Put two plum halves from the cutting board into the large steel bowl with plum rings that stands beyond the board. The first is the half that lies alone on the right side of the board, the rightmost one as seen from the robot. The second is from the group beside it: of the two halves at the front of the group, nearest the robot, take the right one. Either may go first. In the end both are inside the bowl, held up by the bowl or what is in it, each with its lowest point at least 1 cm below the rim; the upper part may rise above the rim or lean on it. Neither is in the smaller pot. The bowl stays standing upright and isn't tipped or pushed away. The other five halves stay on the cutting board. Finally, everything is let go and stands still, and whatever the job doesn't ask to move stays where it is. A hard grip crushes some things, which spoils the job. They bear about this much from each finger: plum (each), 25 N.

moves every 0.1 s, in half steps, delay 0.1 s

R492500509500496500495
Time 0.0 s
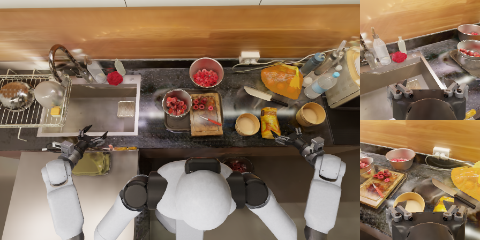C571 R628753325470560574593499538090e623721185 L399750325527558577594502465090e409719182

R484502520499494502495
R464506543501486503490e549460535
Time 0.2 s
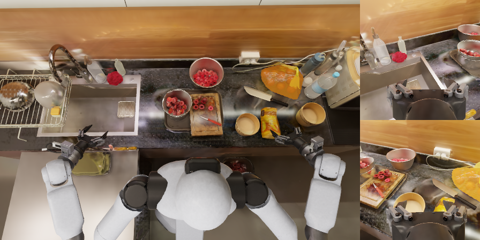C571 R627753326469560574592499539088e624720186 L399750325527558577594502465090e409719182

R448508559499480504490e565448553
R428520568495474504490
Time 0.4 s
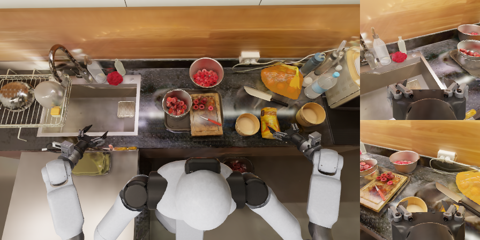C571 R622752331464559573589500545082e629717190 L399750325527558577594502465090e409719182

R417520577495472504490
R407522575493470503490e576460613
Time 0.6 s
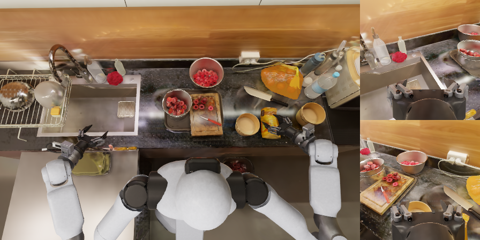C571 R615754339456559568585502553075e637713199 L399750325527558577594502465090e409719182

R403524570493470500490e569452623
R402534560491470496490
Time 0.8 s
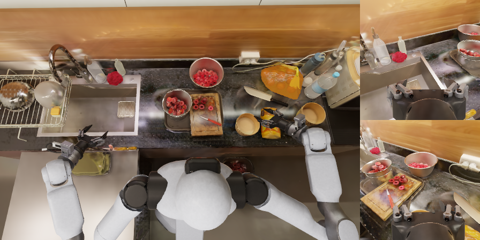C571 R605756347449560561578503562069e645710211 L399750325527558577594502465090e409719182

R398536555489470495490
R397540549487470494490
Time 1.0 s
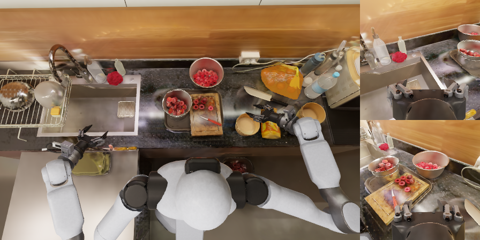C571 R594759353444563553571504570062e651705225 L399750325527558577594502465090e409719182

R398546545487470491490
R401556537486470486491
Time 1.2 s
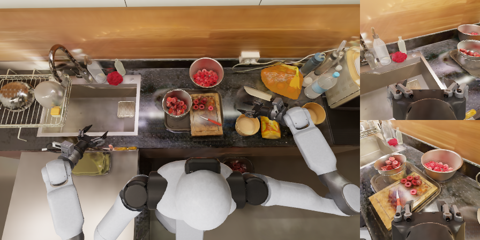C571 R583763358440567544563506578056e654702240 L399750325527558577594502465090e409719182

R401562533486472481494
R408568525487472477500
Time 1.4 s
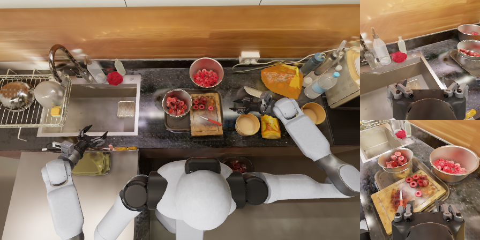C571 R572769362440572534554506584050e654698256 L399750325527558577594502465090e409719182

R416574521487472472500
R439568519490476472500
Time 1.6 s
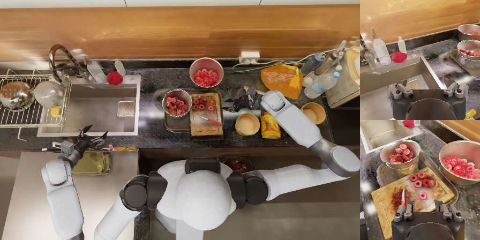C571 R561777365445580522544505590049e650695275 L399750325527558577594502465090e409719182

R456558516493480474500
R477546513498488477500
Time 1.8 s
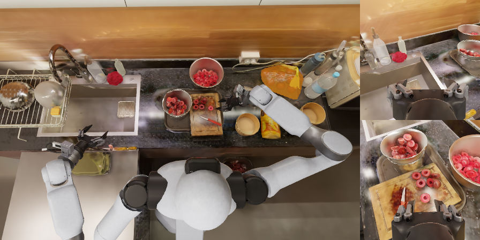C571 R556782366450585517539504592049e647694284 L399750325527558577594502465090e409719182

R485536512499490480500e463466559
R493524507499494487500e469462542
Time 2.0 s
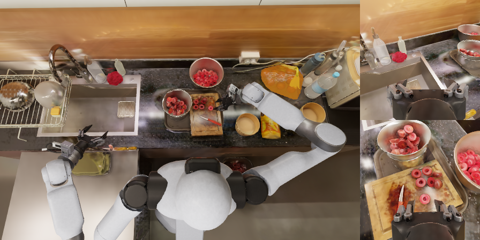C571 R554786367456588515535502594049e643692292 L399750325527558577594502465090e409719182

R500512507500496493500
R505506503
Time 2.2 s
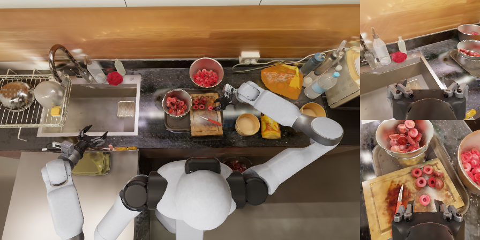C571 R553788368459590514533501595049e640689296 L399750325527558577594502465090e409719182

hold
hold
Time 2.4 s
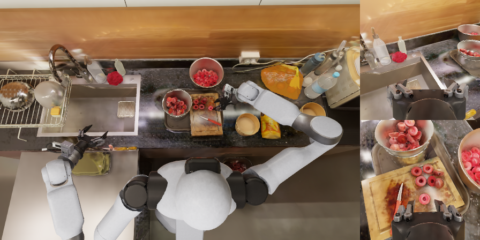C571 R553789368459590513532501595049e640688296 L399750325527558577594502465090e409719182

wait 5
R497510501
R497520501
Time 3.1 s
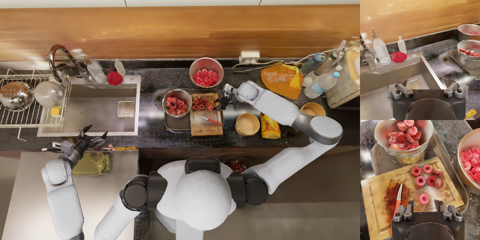C571 R553789368459590514532500595049e640688296 L399750325527558577594502465090e409719182

R493538500
R489548502e478492529
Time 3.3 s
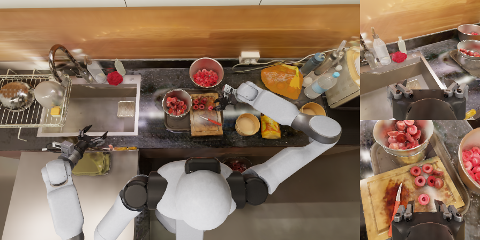C571 R553791369459590514532500595049e639689298 L399750325527558577594502465090e409719182

R488544499e474486531
R494536501
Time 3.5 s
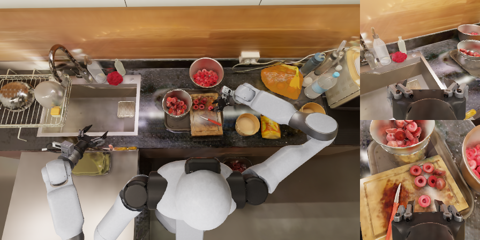C571 R551796369459590514532500595049e637688300 L399750325527558577594502465090e409719182

R495522504
R496516499
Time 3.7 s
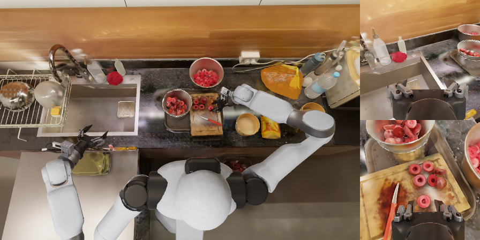C571 R550799369460590514532500595049e635688302 L399750325527558577594502465090e409719182

R497506501500500500495e488482511
R498502499500500500495e486476510
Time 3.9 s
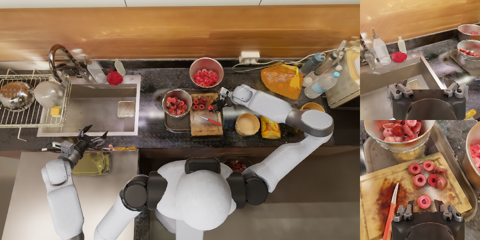C571 R550800369459590513532500595048e635688303 L399750325527558577594502465090e409719182

R502500501501500498490
R501502498498502499490
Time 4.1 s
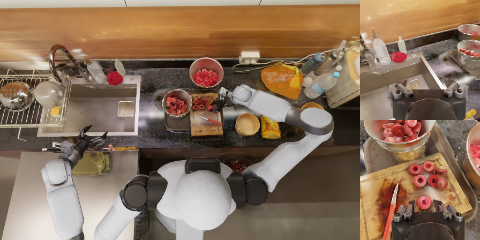C571 R550800370460590514532500595044e633686304 L399750325527558577594502465090e409719182

R498500496497500501490
R498500499500500500490
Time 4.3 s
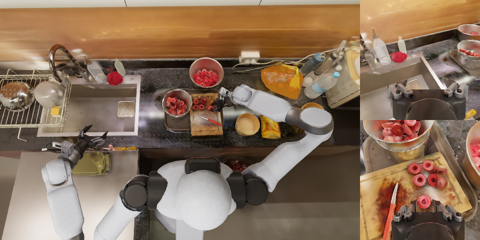C571 R550800369460591513532500595037e633685304 L399750325527558577594502465090e409719182

R501500503500500500490
R499500497500500500493
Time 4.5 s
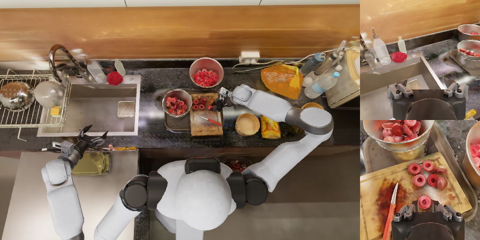C571 R550800369460591513532500595031e633685304 L399750325527558577594502465090e409719182

R500500500500500500495
hold
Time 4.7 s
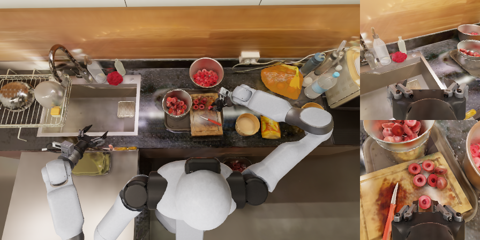C571 R550800369460591514532500595029e633685304 L399750325527558577594502465090e409719182

hold
R502500501500500500506
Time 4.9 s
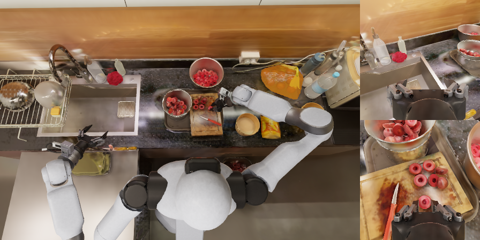C571 R550800369460591513532501595029e633685304 L399750325527558577594502465090e409719182

hold
R502488501
R503476499
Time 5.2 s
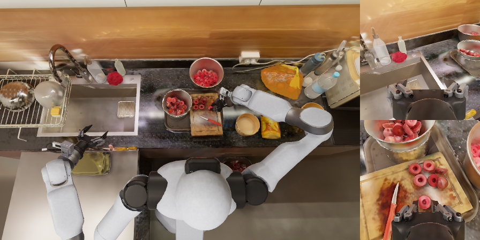C571 R550800369460591513532501595029e633685304 L399750325527558577594502465090e409719182

R504446505
R503422509e496448485
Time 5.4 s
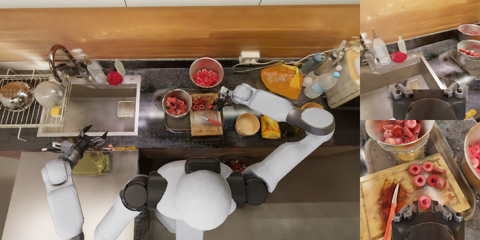C571 R551797369460591513532501595029e634683303 L399750325527558577594502465090e409719182

R492404540502494501500e475434505
R484402559501488498500
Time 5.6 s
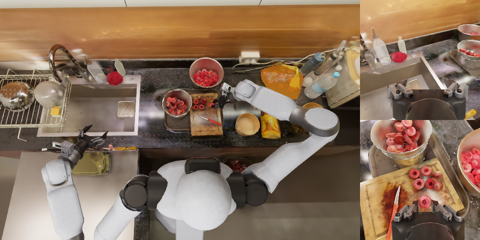C571 R550788371459591512531501595029e633678302 L399750325527558577594502465090e409719182

R475420591502488497500
R467440608504488498500
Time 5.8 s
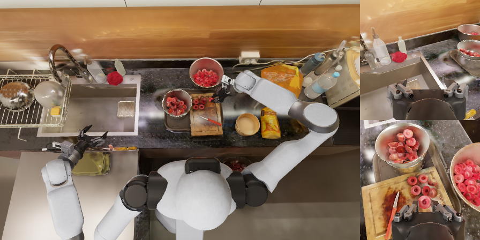C571 R548779377459591510527502596029e627673306 L399750325527558577594502465090e409719182

R462470614503488499500
R464490615501490498500e400510577
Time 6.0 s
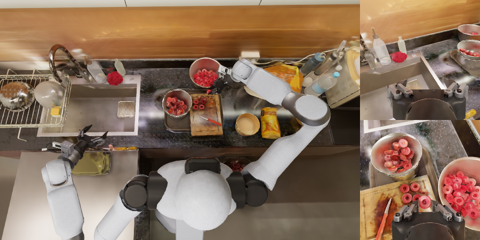C571 R544774387459591508521501598029e619671313 L399750325527558577594502465090e409719182

R470510603501492498500e406524569
R473518590501494498500
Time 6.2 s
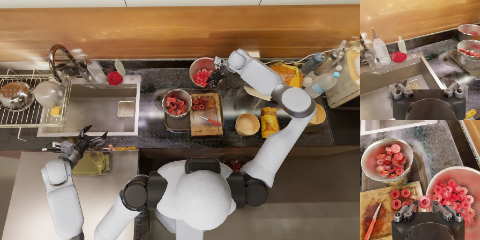C571 R539773398459591506517501599029e609672320 L399750325527558577594502465090e409719182

R486526568
R488526554501498498500
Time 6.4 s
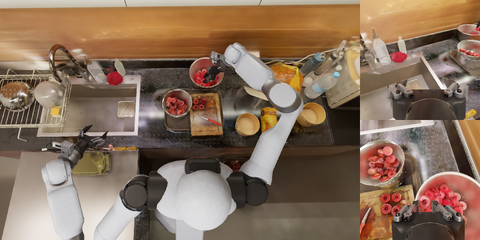C571 R537775406459591505514501599029e602676326 L399750325527558577594502465090e409719182

R494518537
R494512523
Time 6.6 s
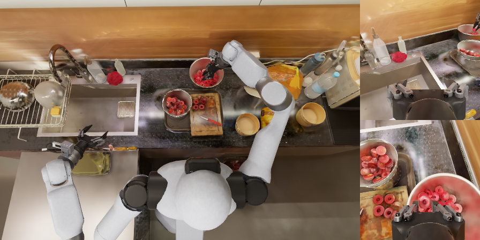C571 R535778410460591505514501599029e597679328 L399750325527558577594502465090e409719182

R499504512
hold
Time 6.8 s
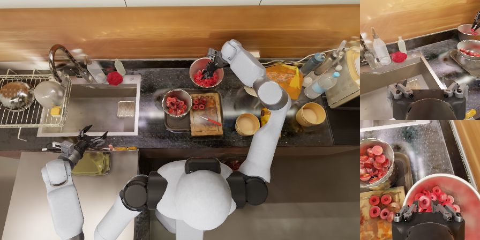C571 R535779412460591505514500599029e595681330 L399750325527558577594502465090e409719182

hold
hold
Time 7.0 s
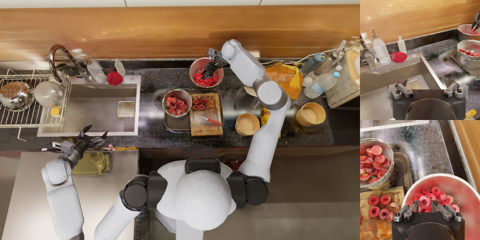C571 R535779413460591505514500599029e595681330 L399750325527558577594502465090e409719182

hold
R498516499
R500528500
R500540500
